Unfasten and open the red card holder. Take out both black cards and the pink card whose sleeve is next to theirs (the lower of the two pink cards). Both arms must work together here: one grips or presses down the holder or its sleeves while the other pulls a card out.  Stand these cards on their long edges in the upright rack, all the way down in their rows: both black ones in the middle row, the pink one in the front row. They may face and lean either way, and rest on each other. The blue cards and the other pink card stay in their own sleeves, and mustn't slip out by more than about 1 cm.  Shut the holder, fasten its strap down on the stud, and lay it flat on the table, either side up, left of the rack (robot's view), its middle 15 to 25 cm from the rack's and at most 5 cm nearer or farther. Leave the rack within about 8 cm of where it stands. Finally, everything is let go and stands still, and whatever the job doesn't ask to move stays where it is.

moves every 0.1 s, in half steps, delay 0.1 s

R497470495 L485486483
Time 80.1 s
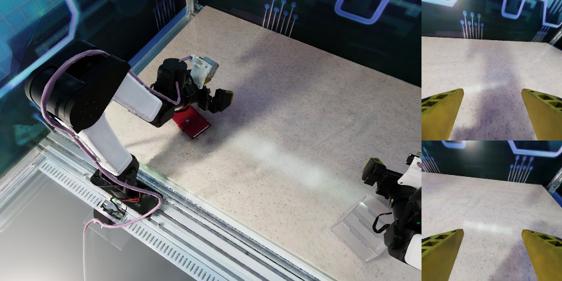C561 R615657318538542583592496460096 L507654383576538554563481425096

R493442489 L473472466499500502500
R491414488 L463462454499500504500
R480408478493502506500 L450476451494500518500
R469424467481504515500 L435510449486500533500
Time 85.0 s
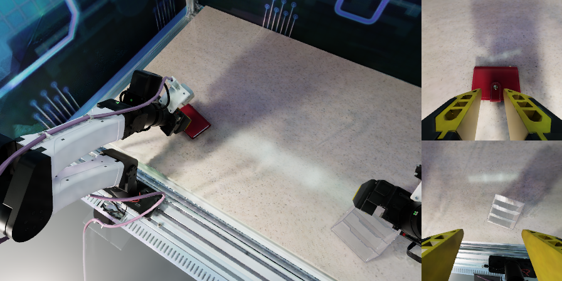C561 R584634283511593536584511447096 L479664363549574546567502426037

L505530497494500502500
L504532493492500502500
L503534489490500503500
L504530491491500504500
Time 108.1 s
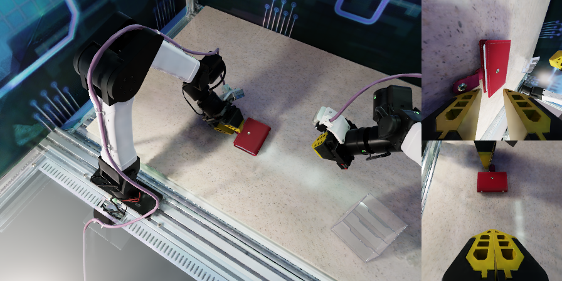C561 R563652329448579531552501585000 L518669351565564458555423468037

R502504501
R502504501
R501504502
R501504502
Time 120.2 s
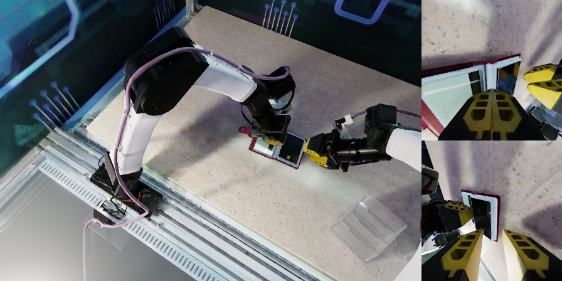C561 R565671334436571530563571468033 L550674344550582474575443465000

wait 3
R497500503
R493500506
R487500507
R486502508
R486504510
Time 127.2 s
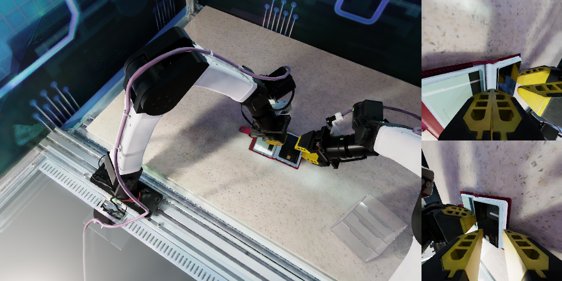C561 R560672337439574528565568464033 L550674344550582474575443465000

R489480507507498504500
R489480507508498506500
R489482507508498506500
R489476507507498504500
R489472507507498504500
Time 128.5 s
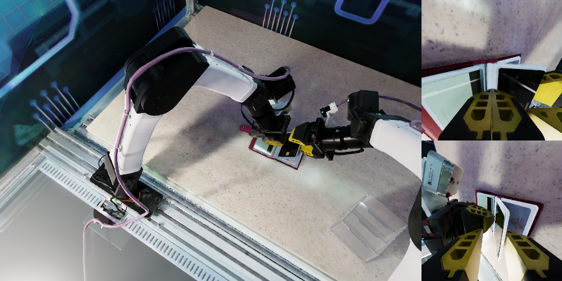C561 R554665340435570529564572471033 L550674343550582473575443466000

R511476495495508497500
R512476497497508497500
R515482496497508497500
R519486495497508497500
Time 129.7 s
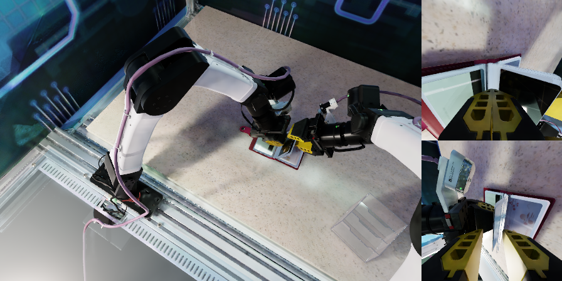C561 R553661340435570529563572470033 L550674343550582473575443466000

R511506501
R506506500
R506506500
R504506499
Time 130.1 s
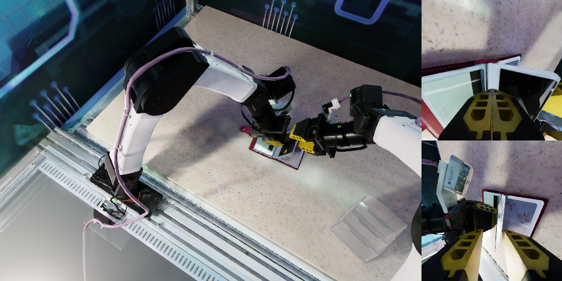C561 R554661340435570530563571469033 L550674343550582473575443466000

R502504499
R501504498
R499504498
R499502496
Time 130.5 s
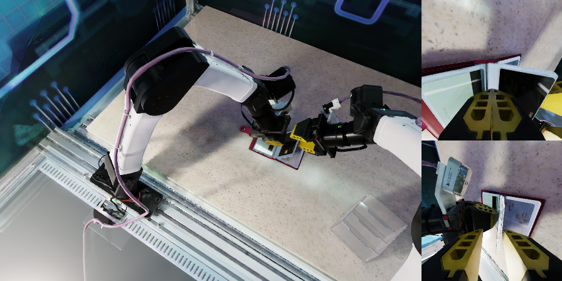C561 R554661340436571530564570468033 L550674343550582473575443466000

R499502496
R499504496
R499502496
R499502496
R499502496
R499502498
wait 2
L491486506
L482472511
L460454521498500494500
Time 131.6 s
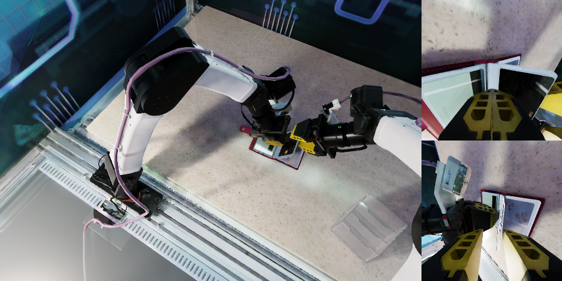C561 R554661339436571530564570468033 L550674343550582473575443465000

L439438528495500489500
L444442523495500489500
R492504502498500501507 L436446525493502487534
R483506506498500501507 L428456517491506488534
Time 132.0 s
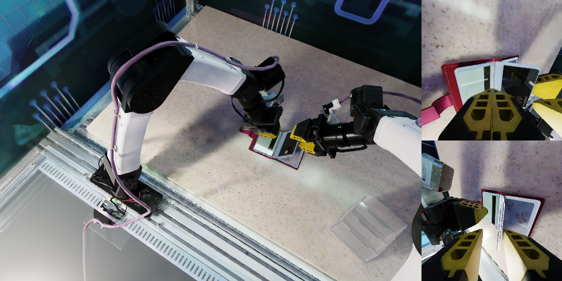C561 R554661339436571530564570468036 L544668349554580476573441467014

R480508509 L422462512489508488520
R477508514500500500506 L414462520489506488500
R472510518499500498506 L416462520491508488500
R466510521 L413464514491510490500
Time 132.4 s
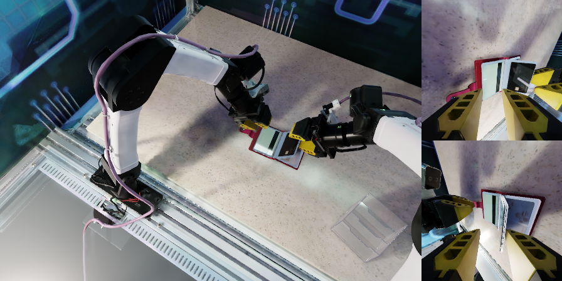C561 R553661339436571529563570466045 L533666355557578475572437469033

R463510526 L436470502492510492500
R461510531503498495500 L461474485492510492500
R456510536503498495500 L481478474492510494500
R453510541503500495500 L485478475492508494500
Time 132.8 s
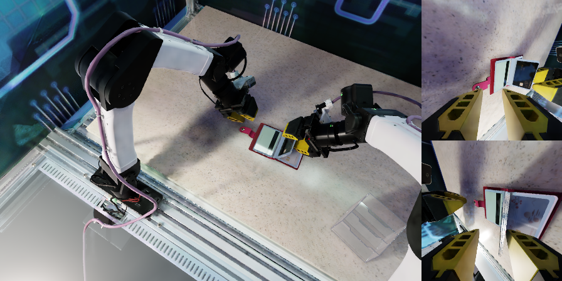C561 R548661340437572528564569466045 L526665358558577474570436468033

R453516541500500494500 L488476478492508494500
R455524541498500492500 L486476479492506494500
R457530540497500490500 L489480482493506496500
R458534536497502490500 L491488490495502497500
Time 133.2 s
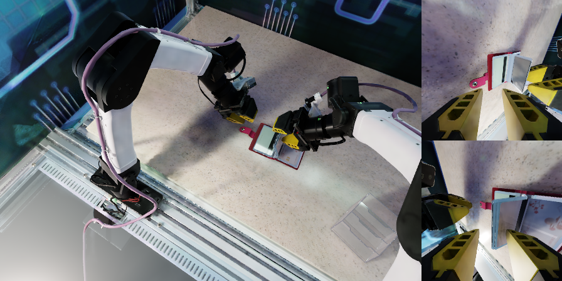C561 R542660344439574528566568467045 L526662356559575471567434467033

R462542530496502491500 L495498497
R468546529496502491500 L496502501
R500530516497502490500
R530514503497502488500
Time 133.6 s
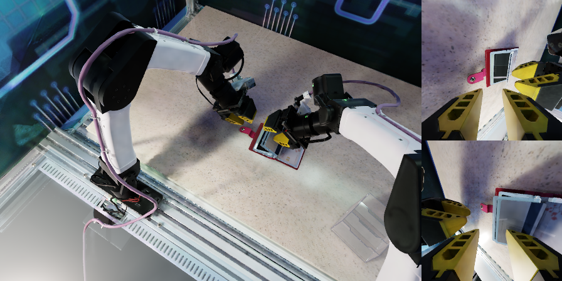C561 R538663346441577526568564465045 L525662355559574469567433468033

R551498491496500486500
R563488480494498485500
R550484485523462476500
R526478495552424468500
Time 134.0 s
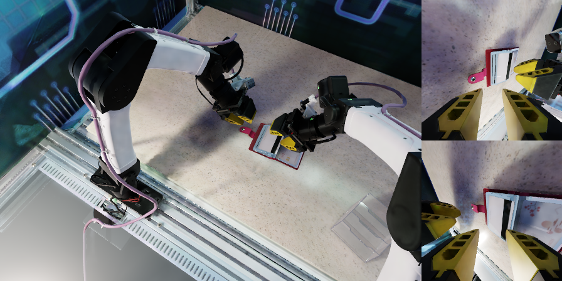C561 R546665342445581523572559463045 L525662355559574469567433468033

R505478505575392462500 L512504497
R498482509585378459500 L523510492
R497484511590372458500 L531516486
R497482511592368457500 L540520486
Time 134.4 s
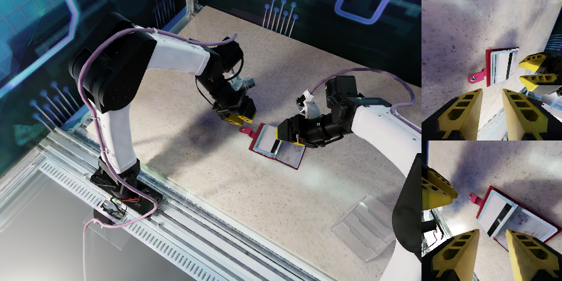C561 R548664342446581523584549524045 L526662354560574469567433469033

R497482511594366455500 L545526484
R497482511590370458500 L545530488
R495482512570400467500 L534534495
R491490513546434478540 L523534502502496506500
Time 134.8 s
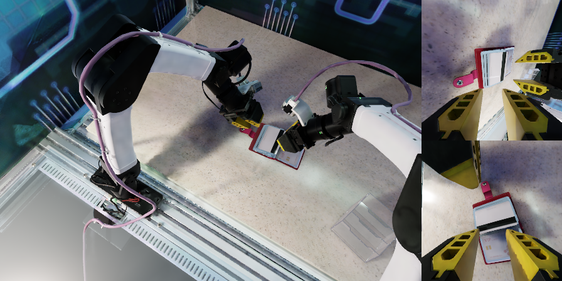C561 R548664343447582524555512583055 L531662351561573468566431468033

R489498513528462487540 L516530506502496506500
R487502514516480492531 L512528507502496506500
R483506515511488493511 L512526505502496506500
R481512513507490494506 L512526505502498506500
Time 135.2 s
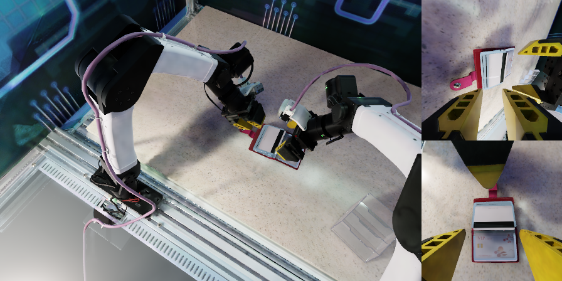C561 R548664343448582524547505588095 L531664351560573468567432469033

R479516514507492496500 L512520505
R481518515505494497500 L509510504
R485518514505494497500 L510498506
R487518512503494497500 L508492508
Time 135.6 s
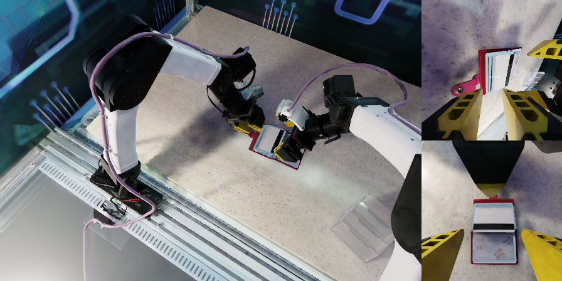C561 R548664343449582524547503588095 L532667351558575469569434470033

R486518510503494497500 L507492504
R486518510503494497500 L505492505
R484518510502494499500 L503494503
R486518508
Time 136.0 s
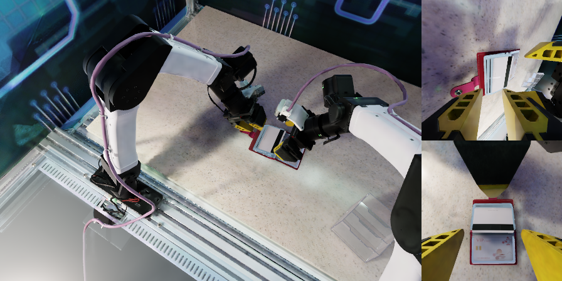C561 R547664344449582525545501589095 L533666352559575469568434469033

R493516506
R498508507
R500498508
R500494506
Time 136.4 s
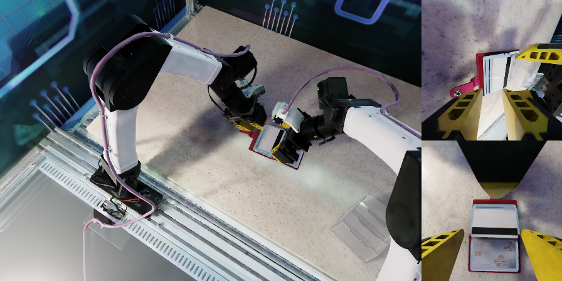C561 R546667344449583523544502590095 L533666352559575469568434469033

R499496504
hold
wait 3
R507502494495502489500
R512502491492504477500
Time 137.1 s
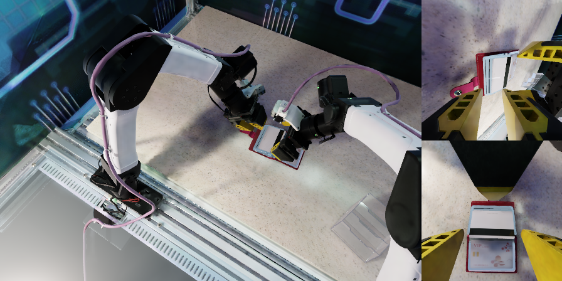C561 R546666346450583525544500590095 L533666352559575469568434469033

R517506487489504472500
R518512481486504471500
R519522478484504477500
R517528477483504484500
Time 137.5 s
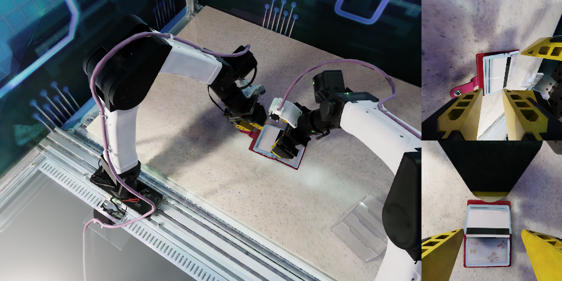C561 R547666346459588525544496590095 L533666352559575469568434469033

R513532480485504489500
R510530481486504493500
R506520484488504495500
R507512486491502496500
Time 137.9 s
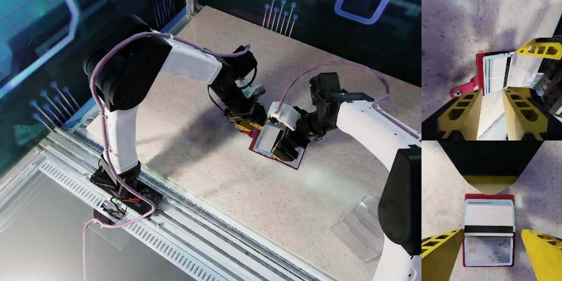C561 R548670345461590521545498590095 L533666352559575469568434469033

R505506486493502496500
R505504486493502496500
R505506486493504496500
R507506486493504496500
R505504486493502496500
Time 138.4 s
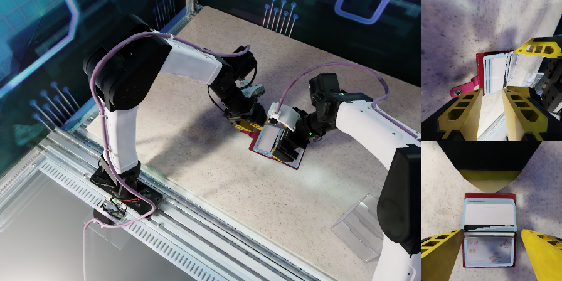C561 R548670345462590520545499589095 L532666352559575469568434469033

R503504489495502497500
R500502494
hold
hold
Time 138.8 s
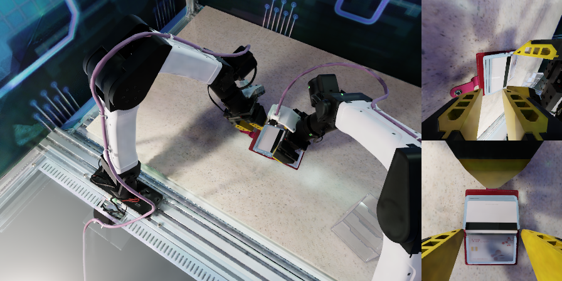C561 R548671344463591519545500589095 L532666352559575469568434469033

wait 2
R499502498
R497502497
R497502497
R497504497
R499504496
R499502496
R499502496
hold
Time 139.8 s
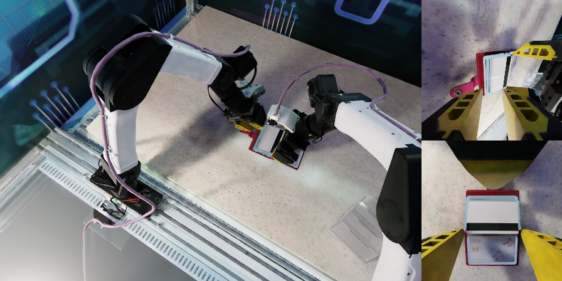C561 R548671343463591518546501589095 L532666352559575469568434469033

hold
hold
R501496502
R501494504
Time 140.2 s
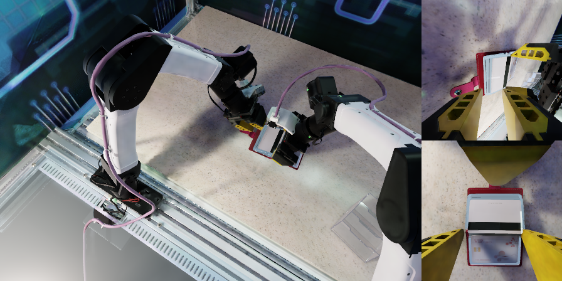C561 R548672343463591517546501589095 L533666352559575469568434469033

R501494504
R499494504
R501494504
R499494504
R499494504
R501494504
R501494504
R501494504
R501494502
R501494502
R501496502
R501496502
R501496502
R500496500
R500496500
R501496502
R501498502
hold
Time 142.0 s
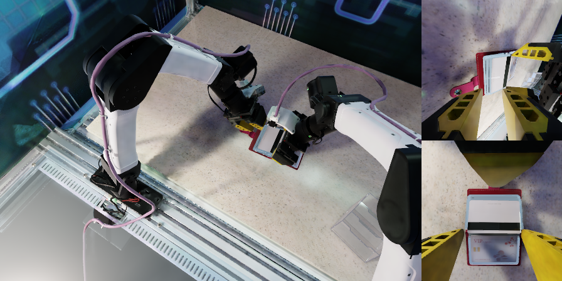C561 R548671343463591518546501589095 L533666352559575469568434469033

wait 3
R501498502498500501495
R501500502498500501495
R501500502500500500495
R501500502500500500495
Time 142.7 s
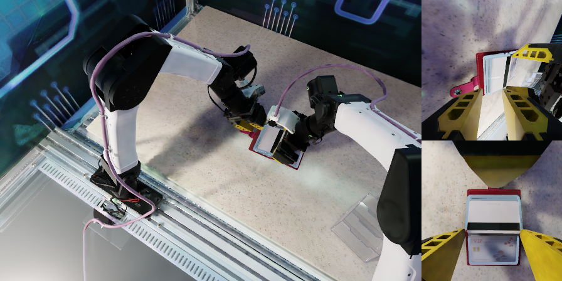C561 R548671343463591518546500589090 L533666352559575469568434469033

R501500502498500501495
R500502500498500501495
R500502500498500501495
R501508496498500501495
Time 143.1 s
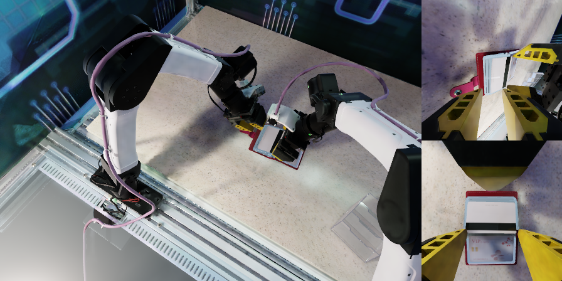C561 R548670344463591520546499589082 L533666352559575469568434469033

R501508496496500501495
R501508496
R498508494
R498508494
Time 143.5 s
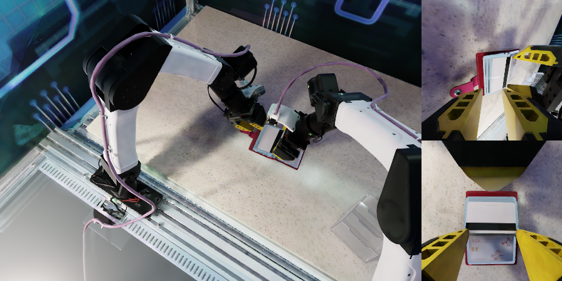C561 R548670344463591519546500589078 L533666352559575469568434469033

R499508496
R499508496
R499506496502500508500
R499506496506500515500
R499506496511498526500
R501502498517500533500
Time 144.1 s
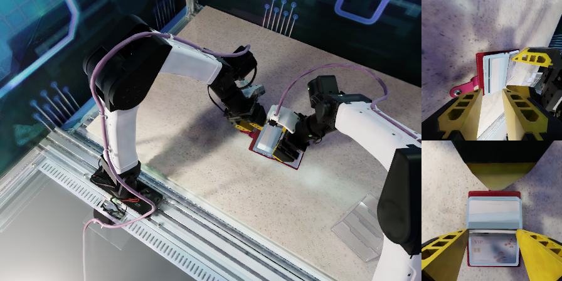C561 R548672342459589518545503589078 L533666352559575469568434469033

R502492506524500537500
R499482511528500538500
R499484511531498539500
R500486508531498539500
